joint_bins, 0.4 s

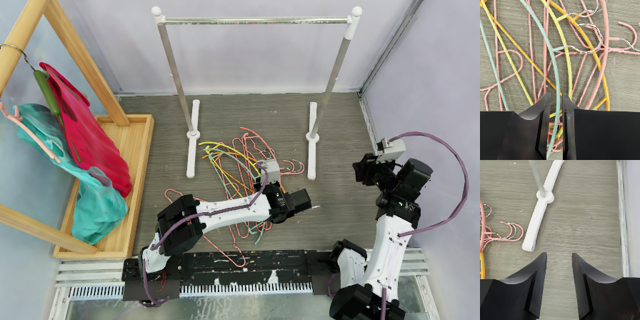R joints -33 48 43 -26 -34 -18, 269 -372 210, 90 9 -43, 9 -100 -1, 34. L joints -74 118 95 -56 -51 -76, 229 -68 100, 77 11 -63, 15 -99 0, 14. Camera -86 28 947, 46 -2 -89, -3 -100 1

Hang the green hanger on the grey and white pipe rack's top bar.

128 128 128 128 128 128 99 130 132 120 140 132 126 61
